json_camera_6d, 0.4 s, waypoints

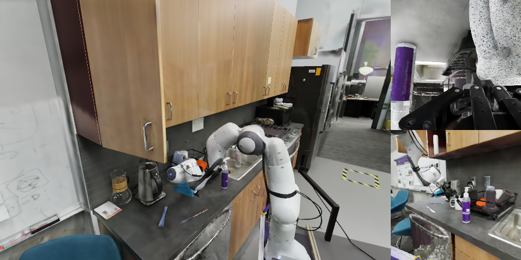R 9 342 1310, 41 30 86, -87 -15 47, 8. Camera 951, 0 -95 -30
{"arm": {"position": [0.009, 0.342, 1.310], "rotation": [-0.272, 0.941, -0.202, -0.868, -0.149, 0.473], "gripper": 0.008}}

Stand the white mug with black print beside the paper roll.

{"arm": {"position": [-0.038, 0.206, 1.203], "rotation": [-0.102, 0.958, -0.267, -0.983, -0.055, 0.177], "gripper": 0.000}}
